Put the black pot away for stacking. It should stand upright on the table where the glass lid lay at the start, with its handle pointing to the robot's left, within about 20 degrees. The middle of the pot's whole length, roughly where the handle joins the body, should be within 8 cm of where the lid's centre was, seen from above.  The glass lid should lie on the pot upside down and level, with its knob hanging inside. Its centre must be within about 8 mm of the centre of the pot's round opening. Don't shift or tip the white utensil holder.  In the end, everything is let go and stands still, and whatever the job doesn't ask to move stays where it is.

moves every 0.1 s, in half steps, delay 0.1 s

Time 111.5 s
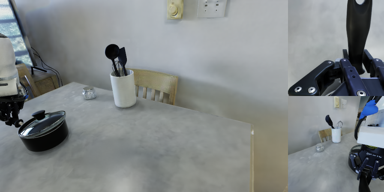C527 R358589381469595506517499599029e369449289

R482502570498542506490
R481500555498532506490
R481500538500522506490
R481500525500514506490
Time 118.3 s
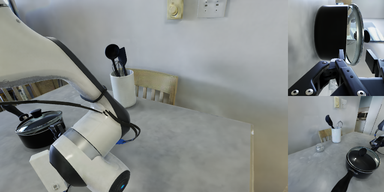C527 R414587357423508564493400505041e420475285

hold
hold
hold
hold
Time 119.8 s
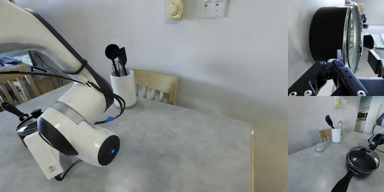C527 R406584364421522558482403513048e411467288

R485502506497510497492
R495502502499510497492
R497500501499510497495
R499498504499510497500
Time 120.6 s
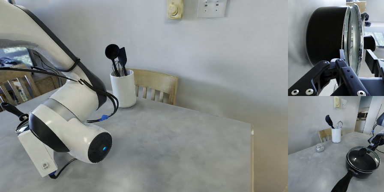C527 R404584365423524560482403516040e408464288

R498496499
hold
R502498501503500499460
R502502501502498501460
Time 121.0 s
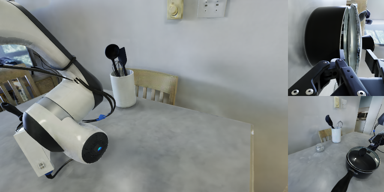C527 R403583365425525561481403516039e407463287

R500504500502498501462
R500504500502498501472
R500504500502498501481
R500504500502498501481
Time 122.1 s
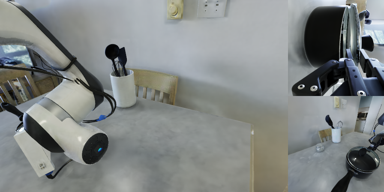C527 R403583365425524561481403515018e408463287

R500466500506498506490
R500446500509498511490
R500426500506500519490
R502410501504502525490
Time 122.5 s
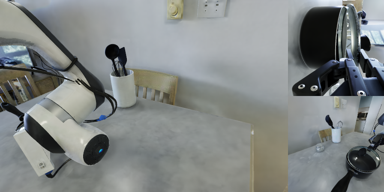C527 R403581365424520561484402513017e408463286

R504404501484506535490
R503400503464508543490
R501402504435512554490
R497404503412514565490
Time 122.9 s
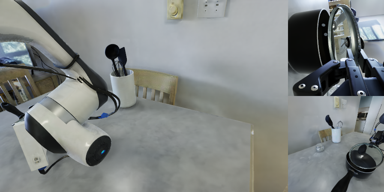C527 R404573365423513562501402521015e408462284

R490416499390520574490
R485430495386520575490
R482450492407516557490
R482466492401520559490
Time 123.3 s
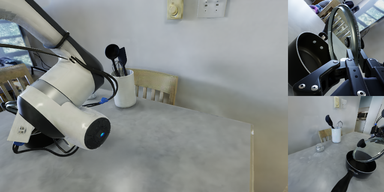C527 R404565367423515562534428561015e404457282

R484474490394524563490
R487478489412522552490
R486482491405526556490
R488484492396530562490
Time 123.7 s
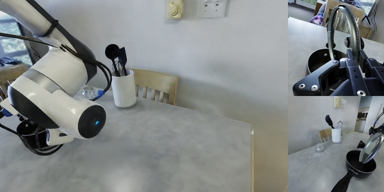C527 R403564367424521561556474579015e400454281

R488484492415524549490
R488490492407530555490
R488496492396536564490
R488508492382542572490
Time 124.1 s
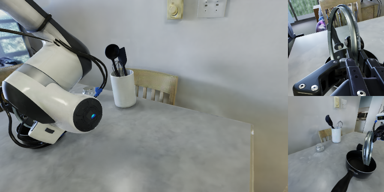C527 R403566368425527560566526571015e397452280

R488514492379546575490
R490518492385546570490
R492522493393546565490
R494524494407542555490
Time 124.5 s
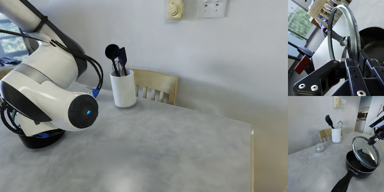C527 R402571368426534558557578527015e396452282

R496526494420538549490
R496520494438530538490
R498514495452524530490
R499504497468516519490
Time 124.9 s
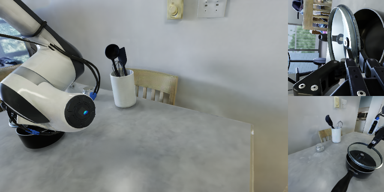C527 R401576367428539557538591486015e395453283

R502494501482510511490
R502486501490506505490
R503484503492506504490
R503482503493504502490
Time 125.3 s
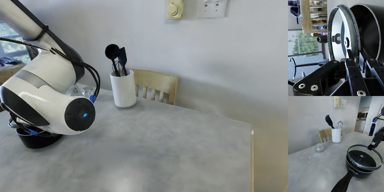C527 R401578366428540556533592477015e396454284

R503482503495504502490
R501482504
R501482504
R501484503
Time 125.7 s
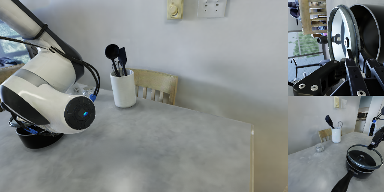C527 R401578367428540556532591475015e395453284

R500490500
R499496497
R498500495
R496504494
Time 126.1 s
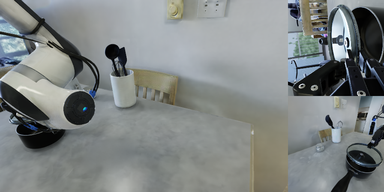C527 R402576367428541557532591474015e394452283

R495504496
R497502497
hold
hold
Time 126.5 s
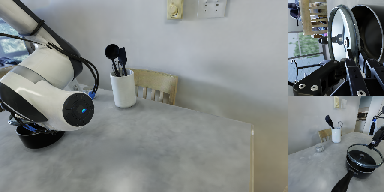C527 R401576367428541556531591474015e394452283

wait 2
R501510504500500494490
R501518504499500491490
R500522506498500489490
R500524506499500491490
R498524506499500491490
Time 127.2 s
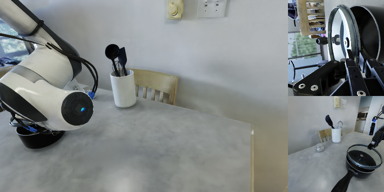C527 R401578367429543556534590473015e394452284

R500526506500500494490
R501526504500500494490
R500526506
R500526506
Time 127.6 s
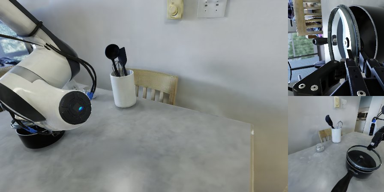C527 R401579367430545556536589473015e393452284

R500524506
R500522506
R500518506
R502516507
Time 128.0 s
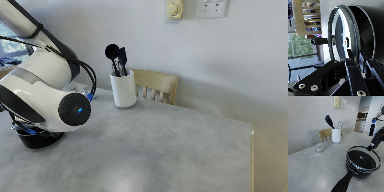C527 R401581367431546556536589472015e394453285

R500514506
R502510507
R502504507
R504500506
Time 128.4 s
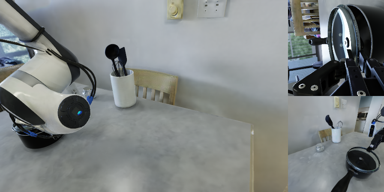C527 R400583367431546556537589472015e394453285

R504498506
R503498503
hold
hold
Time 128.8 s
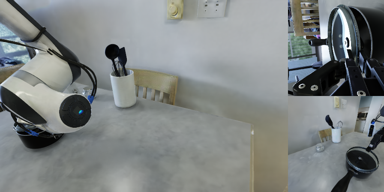C527 R401583368431546556537589473015e394454286

hold
hold
R498496499498500499514
R497492501497500497513
R496492501494500494513
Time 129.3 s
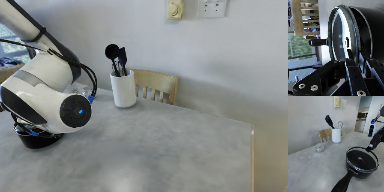C527 R401583368431546556537589473019e394454286

R496492499489500490506
R496496494486500485500
R494496492482500483500
R492498487481500481500
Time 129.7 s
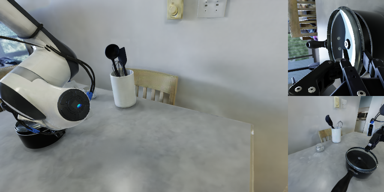C527 R402583369433550555541586471028e393453286

R488500481479498482500
R487502476481498483500
R486502474481498483500
R490504473484500486500
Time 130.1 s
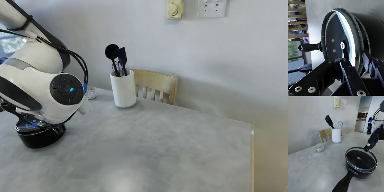C527 R402584370438559552548581465028e389451285

R491502471484500486500
R498502470488500492500
R503502467489498494500
R512498460493498496500
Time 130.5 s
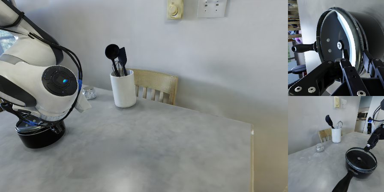C527 R402585370441564549552576462028e387450284

R522496455492500497500
R538478443494500498512
R548462434494500498512
R546438433496500501527
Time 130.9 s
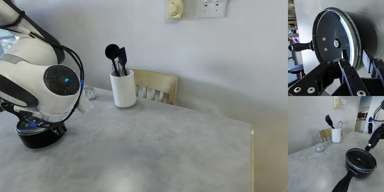C527 R406584367442566548553575461035e388449283

R538420437496500501518
R525420445496500501529
R513424450496500501521
R502444456493498502516
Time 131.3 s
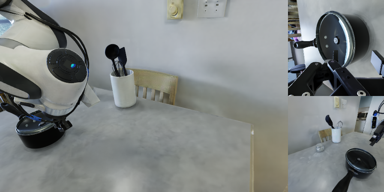C527 R414575362443566549554575461063e387446277

R497460459493498502507
R493480464493498502500
R490492467493500502500
R490500469495500502500
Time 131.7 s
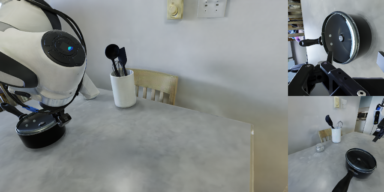C527 R415568360443566549554575461075e384444272

R490500469495498502500
R491500471495498502500
R493498472
R493498477
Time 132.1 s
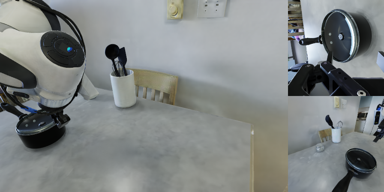C527 R415569359442566548554575461075e384443272

R495496484
R497496490
R497498497
hold
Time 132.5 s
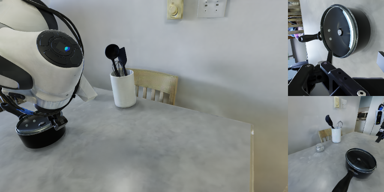C527 R414568356442567547553575460075e383443271

hold
hold
hold
hold
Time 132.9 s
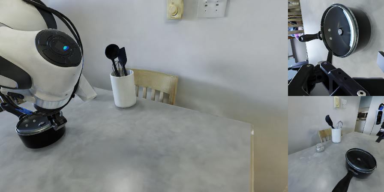C527 R414568356442567547553575460075e383443270

hold
hold
hold
hold
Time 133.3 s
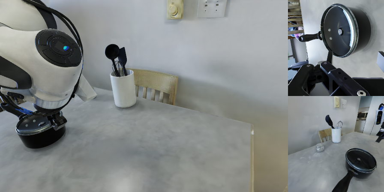C527 R414568356442567547553575460075e383443270

hold
hold
hold
hold
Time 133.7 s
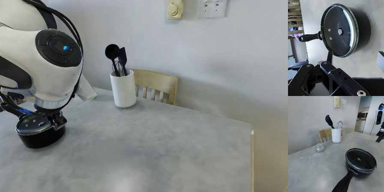C527 R414568356442567547553575460075e383443270

hold
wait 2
R503500503
R503500503
R503498503
done
